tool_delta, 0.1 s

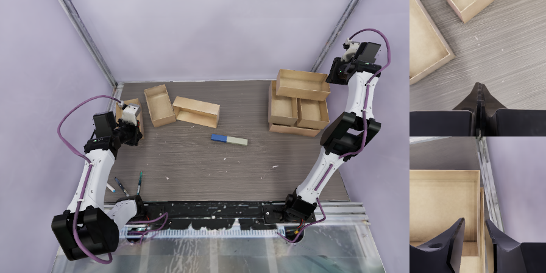R 549 642 647, 15 65 75, 98 -2 -19, 27. L -291 702 409, 25 65 71, 94 0 -33, 0. Camera 856, -2 87 49, 100 3 0

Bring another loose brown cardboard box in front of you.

R506459462513498489499 L500500500500500500500
